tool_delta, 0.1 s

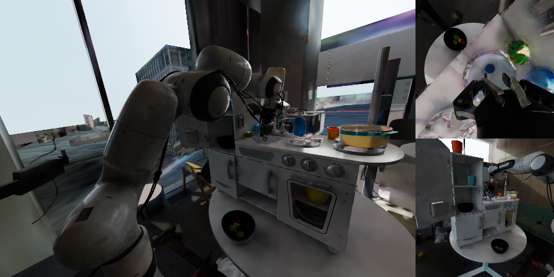R 288 216 763, -11 97 20, 6 -19 98, 48. Camera 681, -3 24 97, 99 11 0

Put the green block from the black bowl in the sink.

R541478454499498500501
